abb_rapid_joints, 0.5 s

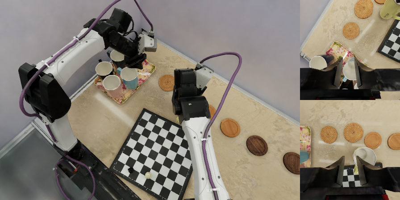R joints 44 139 141 -52 25 31, 462 66 162, 70 10 -71, 9 -99 -5, 35. L joints 9 111 104 -54 33 53, 463 306 187, 48 -49 -73, -78 -62 -9, 34. Camera 142 -1 762, 32 27 -91, 62 -78 -1
T_ROB_R: MoveAbsJ [43.9,138.8,141.1,-52.5,24.8,31.0], vmax, fine, tool0;
T_ROB_R: g_MoveTo 35.1;
T_ROB_L: MoveAbsJ [8.6,110.8,103.6,-54.1,33.4,53.2], vmax, fine, tool0;
T_ROB_L: g_MoveTo 34.4;

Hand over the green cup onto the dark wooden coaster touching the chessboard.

T_ROB_R: MoveAbsJ [43.9,139.4,141.8,-54.4,26.9,31.5], vmax, fine, tool0;
T_ROB_R: g_MoveTo 34.5;
T_ROB_L: MoveAbsJ [14.5,122.7,118.2,-74.2,42.8,75.8], vmax, fine, tool0;
T_ROB_L: g_MoveTo 35.0;
